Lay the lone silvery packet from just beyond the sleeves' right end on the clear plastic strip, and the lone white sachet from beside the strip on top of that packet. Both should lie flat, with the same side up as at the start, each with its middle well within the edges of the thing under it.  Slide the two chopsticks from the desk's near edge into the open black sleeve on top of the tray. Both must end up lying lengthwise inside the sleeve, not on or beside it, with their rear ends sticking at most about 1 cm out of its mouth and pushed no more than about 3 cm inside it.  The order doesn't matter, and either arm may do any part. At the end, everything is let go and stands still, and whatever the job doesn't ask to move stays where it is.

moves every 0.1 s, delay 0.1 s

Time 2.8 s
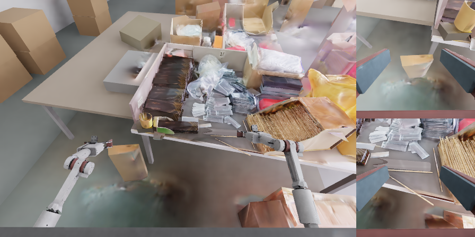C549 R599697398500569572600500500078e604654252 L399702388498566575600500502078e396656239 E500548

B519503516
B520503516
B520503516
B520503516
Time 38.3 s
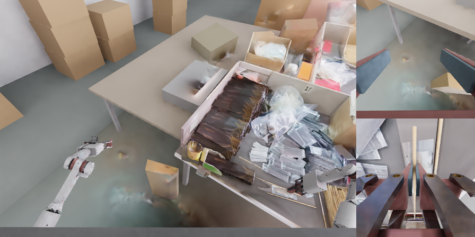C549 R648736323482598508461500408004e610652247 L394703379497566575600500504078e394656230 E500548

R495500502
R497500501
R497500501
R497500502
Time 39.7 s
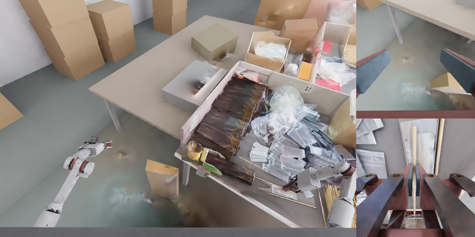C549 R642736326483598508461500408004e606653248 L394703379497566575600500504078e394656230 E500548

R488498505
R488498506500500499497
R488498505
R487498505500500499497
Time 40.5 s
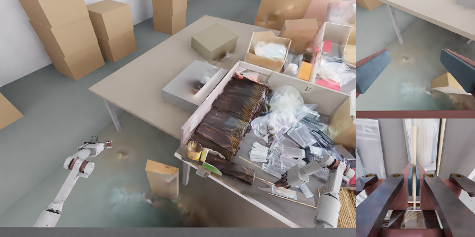C549 R632734330486599507461500408004e599653249 L394703379497566575600500504078e394656230 E500548

R488500505
R492500503
R491500504
R488500506
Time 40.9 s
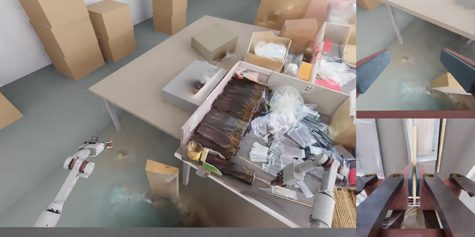C549 R627734332486599506461500408004e596653250 L394703379497566575600500504078e394656230 E500548

R487499506
R487499505
R488500505
R488500506
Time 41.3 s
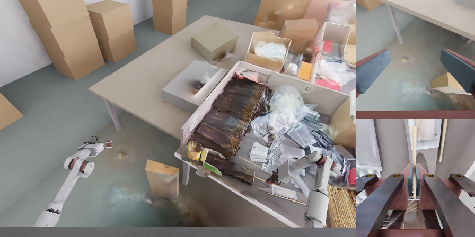C549 R622734334486599506461500408004e593653251 L394703379497566575600500504078e394656230 E500548

R487500506
R487500506
R487499506
R488499505
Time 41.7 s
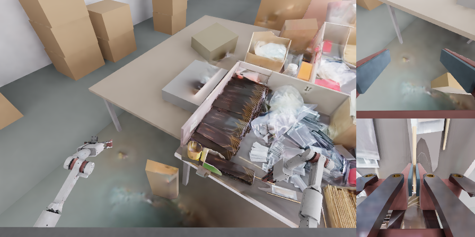C549 R617734337486599507461500408004e591653252 L394703379497566575600500504078e394656230 E500548

R488500505
R488500505
R488500505
R494500503500500500514
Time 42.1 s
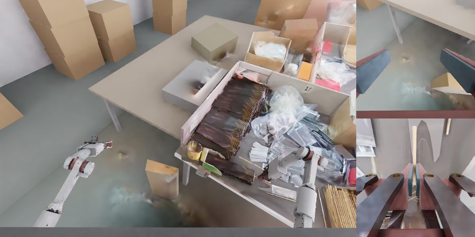C549 R612733339486599507461500408004e588653253 L394703379497566575600500504078e394656230 E500548

R498500501500500500513
R500500500500500500510
hold
hold
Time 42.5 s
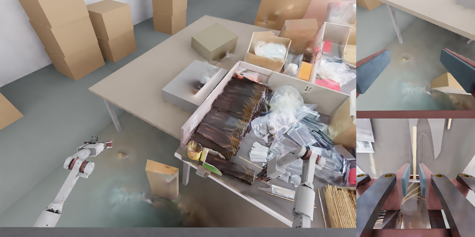C549 R611734339486599507461500408015e587653254 L394703379497566575600500504078e394656230 E500548

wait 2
R506500498
R511501495
R512501495
R512501495
R512501494
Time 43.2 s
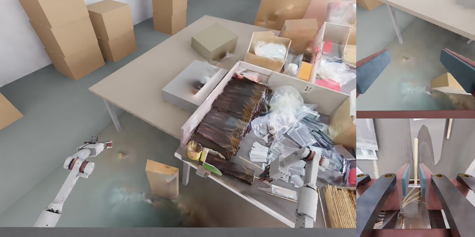C549 R614734338486599507461501408015e589653253 L394703379497566575600500504078e394656230 E500548

R513501494
R514501494
R513501494
R513501494
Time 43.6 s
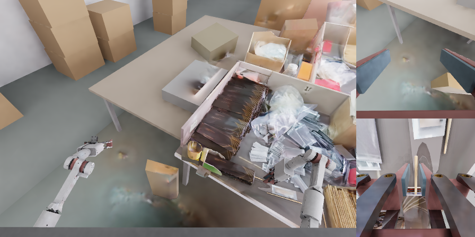C549 R620734336486599507461501408015e592653252 L394703379497566575600500504078e394656230 E500548

R510501496
R510501495
R512501494
R514501494
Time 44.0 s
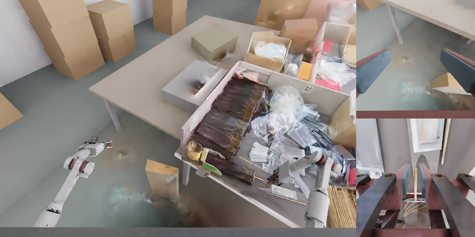C549 R624734334486599507461501408015e595653251 L394703379497566575600500504078e394656230 E500548

R513501495
R513501494
R508501496
R505501497
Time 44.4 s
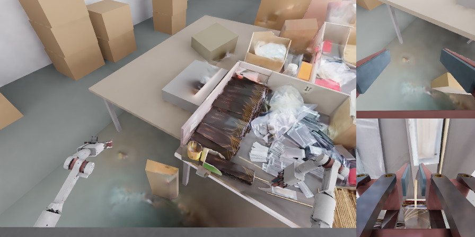C549 R630735332486599507461501408015e598653250 L394703379497566575600500504078e394656230 E500548

R506501497
R503500499500500500485
R499500501499500500485
R493500503499500500494
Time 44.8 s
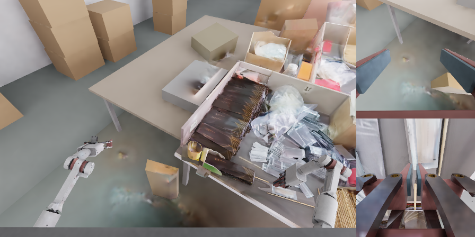C549 R631735331486599507461501408003e598653250 L394703379497566575600500504078e394656230 E500548

R488499505
R489500505
R490500505
R488499505
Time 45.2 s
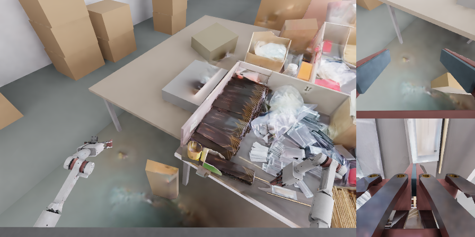C549 R627735332486599506461500408000e597653251 L394703379497566575600500504078e394656230 E500548

R487500506
R491500504
R491500504
R489500505
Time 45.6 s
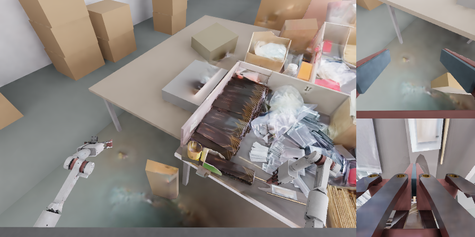C549 R623735334486599506461500408000e594653252 L394703379497566575600500504078e394656230 E500548

R487499505
R487499505
R488500506
R487500506
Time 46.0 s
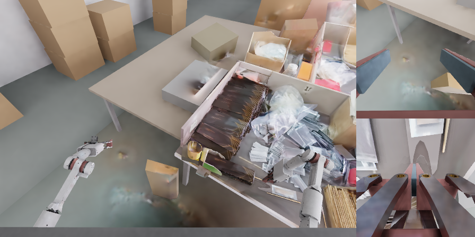C549 R618735336486599506461500408000e591653253 L394703379497566575600500504078e394656230 E500548

R487499506
R488500505
R488500505
R487500505
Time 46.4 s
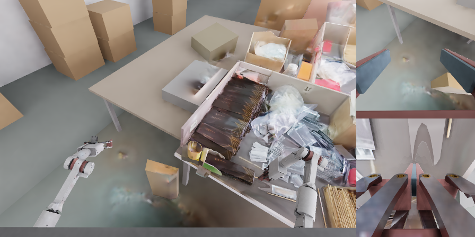C549 R613735339486599506461500408000e589653254 L394703379497566575600500504078e394656230 E500548

R488499505
R492499504
R495500502
R502496499500500500540
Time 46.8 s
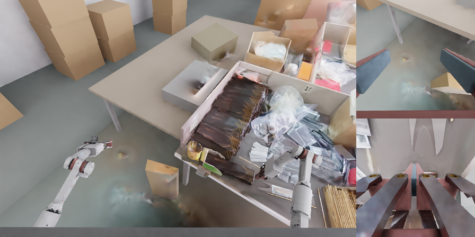C549 R608735340486599506461500408000e586652255 L394703379497566575600500504078e394656230 E500548

R506491497500500500540
R504494498501500500533
R506494498501500500514
R508491496
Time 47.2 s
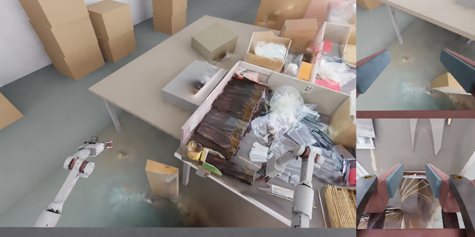C549 R610732340486599506461500408039e587652254 L394703379497566575600500504078e394656230 E500548

R509490496
R508492497
R508492497
R509490497
